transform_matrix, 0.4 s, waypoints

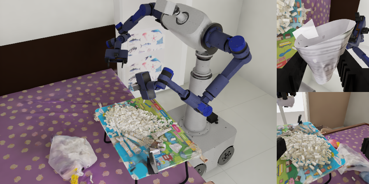R 463 -168 515, 58 80 -17, 81 -58 4, 82. L 488 127 529, -11 -86 -51, 0 -51 86, 27. Camera 1279 1296 1452, -46 -68 -56, -83 56 0
right matrix: 0.066 0.812 0.580 0.463 0.164 -0.582 0.796 -0.168 0.984 0.043 -0.171 0.515; gripper: 0.082
left matrix: 0.994 0.001 -0.105 0.488 -0.090 -0.511 -0.855 0.127 -0.055 0.860 -0.508 0.529; gripper: 0.027

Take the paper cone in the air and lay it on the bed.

right matrix: 0.018 0.929 0.370 0.471 0.074 -0.370 0.926 -0.090 0.997 0.011 -0.076 0.573
left matrix: 0.988 -0.005 -0.154 0.487 -0.151 -0.230 -0.961 0.064 -0.031 0.973 -0.228 0.578; gripper: 0.000
